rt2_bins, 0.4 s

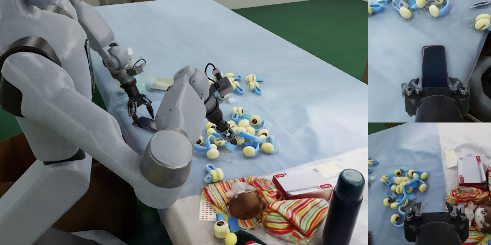R 516 5 175, 51 29 -81, 20 -96 -22, 70. L 266 395 11, 34 -30 -89, -66 -75 0, 85. Camera 215 -959 854, 13 84 -53, 99 -16 0

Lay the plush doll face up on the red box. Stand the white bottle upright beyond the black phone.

0 128 116 118 124 142 80 67 121 133 140 128 128 128 0
